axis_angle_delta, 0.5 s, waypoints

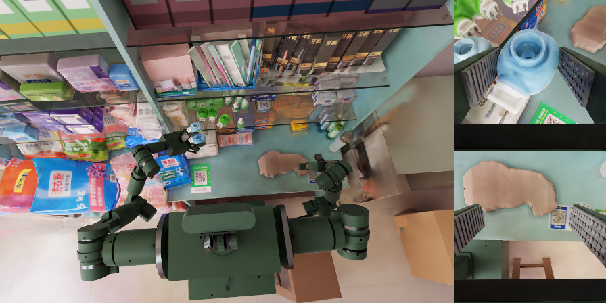R 317 -432 266, 31 1 -95, 3 -100 0, 85. L 470 97 326, 39 -59 -70, -85 -53 -3, 58. Camera 10 -24 1397, 34 -1 -94, -7 -100 -2

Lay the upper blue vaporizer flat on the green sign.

left position: -6.8 -0.4 -18.8; rotation: 0.07 0.05 -1.00 11.3; gripper: 4.8
